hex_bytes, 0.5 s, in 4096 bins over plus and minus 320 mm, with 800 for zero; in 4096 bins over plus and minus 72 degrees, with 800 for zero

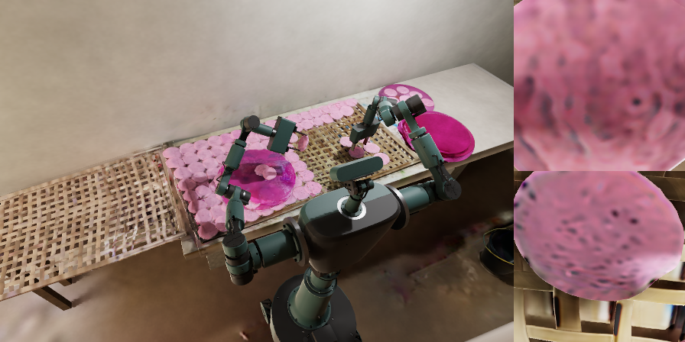R 538 1110 1132, -1 100 -1, 86 1 52, 79. L 204 958 997, 89 45 7, 33 -76 56, 66. Camera 1182, 0 76 65, 100 0 0

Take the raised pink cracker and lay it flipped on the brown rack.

800800800800800800130819AC481E55363D44A430
